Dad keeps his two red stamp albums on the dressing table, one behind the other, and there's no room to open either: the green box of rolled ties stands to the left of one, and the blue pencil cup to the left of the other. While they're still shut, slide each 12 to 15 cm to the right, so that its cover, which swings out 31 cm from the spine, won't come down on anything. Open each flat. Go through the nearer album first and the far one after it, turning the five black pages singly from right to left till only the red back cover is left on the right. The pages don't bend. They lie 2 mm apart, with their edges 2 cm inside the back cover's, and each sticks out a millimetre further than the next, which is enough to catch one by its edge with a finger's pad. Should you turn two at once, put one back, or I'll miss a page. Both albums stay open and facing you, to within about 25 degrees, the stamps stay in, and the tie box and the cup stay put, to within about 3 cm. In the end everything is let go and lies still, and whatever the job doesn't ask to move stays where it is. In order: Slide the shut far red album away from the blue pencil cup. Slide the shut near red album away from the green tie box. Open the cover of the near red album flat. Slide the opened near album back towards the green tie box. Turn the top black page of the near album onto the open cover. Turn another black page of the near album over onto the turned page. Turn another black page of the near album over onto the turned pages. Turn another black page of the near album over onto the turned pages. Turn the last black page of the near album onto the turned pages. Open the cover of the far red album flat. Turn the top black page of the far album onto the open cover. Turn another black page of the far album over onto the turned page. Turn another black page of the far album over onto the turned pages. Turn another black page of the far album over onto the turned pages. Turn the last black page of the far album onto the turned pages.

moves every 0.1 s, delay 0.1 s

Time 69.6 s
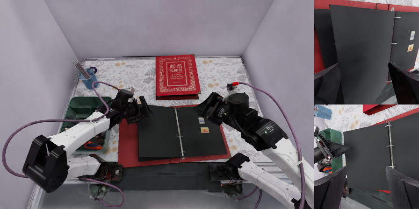C559 R545655333460557571579561496068 L483687344544577545584447508080

R556592470470475466509 L470533478494505512500
R557586472471476468514 L471527479495503512500
R558582474472477470509 L471526479496502512500
R549575476476479475510 L480523483497501510500
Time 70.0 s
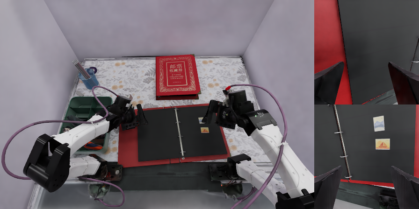C559 R563679331477584549595529494084 L476697339538584540589456507080

R541568478480482479505 L486522488497500508500
R523560481487486486500 L491518493497500505500
R511552487493490492500 L494515497498500504500
R501542490496493496500 L496515498498500503500
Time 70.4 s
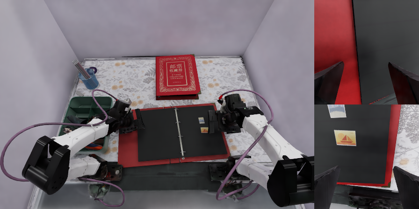C559 R574698327490595529600510503091 L473701335534586538592460506080

R496534492497495499500 L496516498498499503500
R495525492497496500500 L496516497498499503500
R496521491496497500500 L496516497498499503500
R497519488495499500500 L496513498498499503500
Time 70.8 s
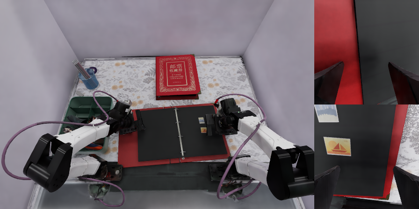C559 R574706328492595530600507506091 L473704335534586538592461506080

R496518485494499500500 L496511497498499503500
R493516483494499501500 L495512496497499503500
R491514482493499502500 L495512494496499503500
R489512481493499503500 L496513494496499504500
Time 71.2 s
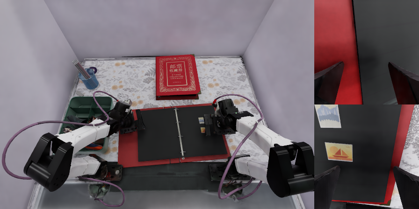C559 R572708329491595531599506508091 L473704336535585540591460505080

R488511481492499504500 L496513493496499504500
R490510480492500504500 L496513493496499504500
R490509481492500505500 L495513494495498504500
R489508481492499506500 L495514493495498504500
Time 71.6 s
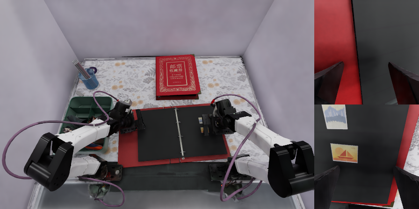C559 R571708330491594532599506508091 L473704337535584540591460505080

R487507480492498507500 L496514493495498504500
R488507480492498507500 L496514493495499504500
R488507481492498507500 L495514492495499504500
R488507481492498507500 L495514491495499504500
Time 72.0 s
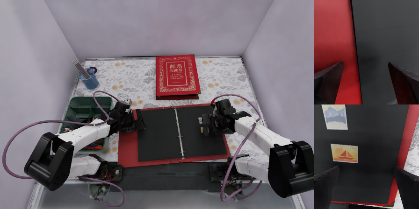C559 R571708330491594532599506508092 L473704337535584541591459505080

R488507481492498507500 L495514491494499504500
R488507481492498507500 L495514491494499504500
R488507481492498507500 L495514491494499504500
R488507481492498507500 L495514491494499504500
R489507481492498507500 L495514491494499504500
R489506482492498507500 L495514491494499504500
R490505483492498506500 L495514490494499504500
R490505485493498506500 L495514490494499504500
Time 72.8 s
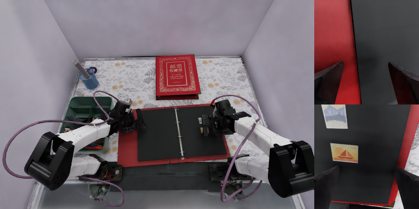C559 R570708329491595531599507508093 L473704338535584541591459505080

R490505485493498506500 L495514489494499504500
R490499485492498506500 L495514489494499504500
R490494485491499505500 L495514489494499504500
R489488486490499505500 L495514489494499504500
R488481491492499506500 L495514489494499504500
R488471493495499508500 L495514488493499503500
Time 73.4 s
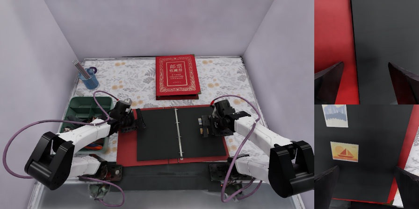C559 R569707327490596528599508507093 L473704338535584542591460505079

R487465493498498511500 L496514488493499503500
R484453493503499519500 L496513488493499503500
R481443492507500527500 L496514487493499503500
R479436495511503533500 L495513487493499503500
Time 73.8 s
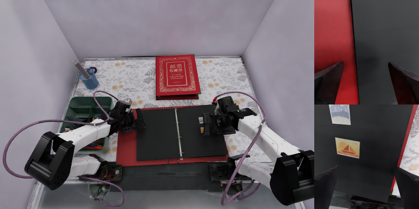C559 R569698327486594530599513506093 L473704338534584542592460505079

R478434498513505536500 L495513487493499503500
R478433504517513531500 L495513487493500503500
R479433509519519526500 L494513487493499503500
R470433511522521515481 L494512487493499503500
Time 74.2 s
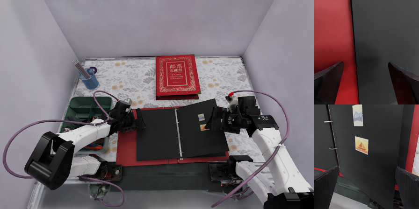C559 R565681327464580548591541499093 L473704338534584542592460505079

R466433514525521506481 L493512487493499503500
R461447509520510500477 L495499487493500500500
R467460509516505497490 L496486488494500497500
R489473517512509497493 L503467490495500492500
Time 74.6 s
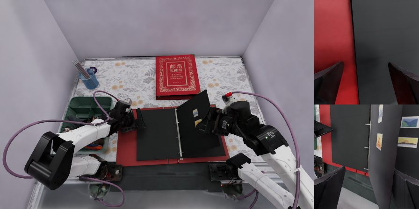C559 R547666321454567559586551509069 L473704338534584542592460505079

R502480523510512497500 L510449495498500488500
R509482525510512498500 L532430509505497482500
R510482524510510498500 L548421519509494479500
R508481522510508499500 L559421522511490477500
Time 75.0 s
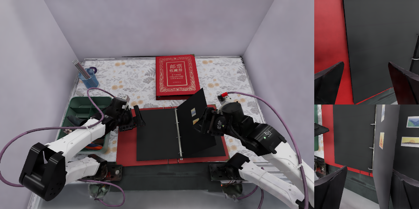C559 R544665321456567560587549508065 L475692338541580543588452506079

R508481521510507499500 L564421524511488476500
R507483519510506499500 L562421530513485476500
R505489513507505498500 L559419536514483475500
R504496507504502498500 L548431533513485479500
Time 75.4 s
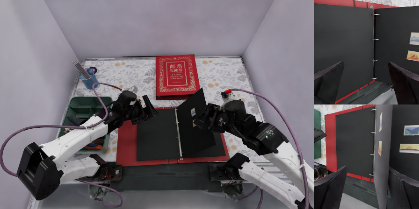C559 R546661325460563567587550506065 L494674342553567552577436504079

R502499503 L536441528511487482500
L521457521508490487500
L512466516506492490500
R500502498 L507473511505494492500
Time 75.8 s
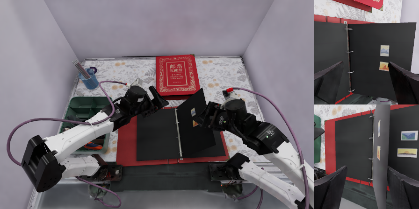C559 R546660327462561569587548506065 L504663347555557562568427506079

R500501498 L507476508504496493500
R499501498 L507477507504498494500
R499501498 L507477506504498494500
L506479505504499495500
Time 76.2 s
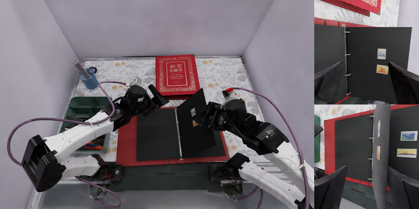C559 R547660327462561569588548506065 L504661349554555564566425507079

L505485504503499496500
L502493502
hold
hold
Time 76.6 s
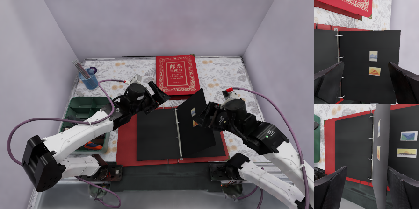C559 R547660327462561569588548506065 L505657350556550566563423506079

hold
R493497498500501503500 L499500498500502501500
R487494496500501506500 L497500498
R472486494501503511490 L497501498
R461478495502506517490 L498501498
